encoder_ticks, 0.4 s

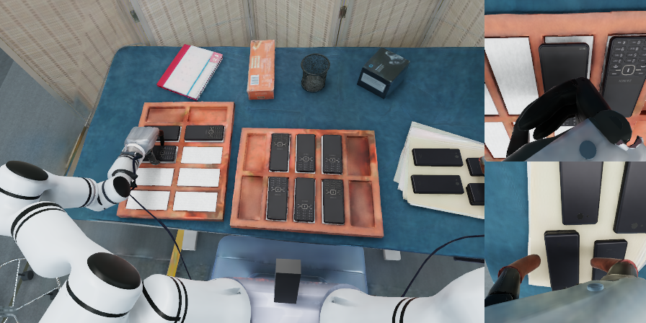R joints 27 -63 -5 -87 -53 53 -34, 349 -504 76, -2 -8 -100, 100 -1 -2, 65, tips -6 81 134, -13 139 147, -18 83 83, -33 84 73, -48 86 62. L joints -36 -76 -7 -78 38 41 26, 430 405 49, -1 -21 -98, 100 0 -1, 54, tips 11 86 128, 27 131 147, 33 80 94, 46 78 77, 62 74 66. Camera 3 2 889, 43 15 -89, 9 -99 -12
2358,1326,1992,1057,1448,2653,1662,65,-6,81,134,-13,139,147,-18,83,83,-33,84,73,-48,86,62,1643,1183,1968,1160,2477,2518,2346,54,11,86,128,27,131,147,33,80,94,46,78,77,62,74,66

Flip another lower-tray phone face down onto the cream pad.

2398,1376,2025,942,1497,2617,1694,73,-6,82,133,-13,138,147,-18,83,83,-33,84,73,-48,86,62,1604,1266,1946,1017,2387,2520,2354,32,11,86,128,27,131,147,33,80,94,46,78,77,62,74,66
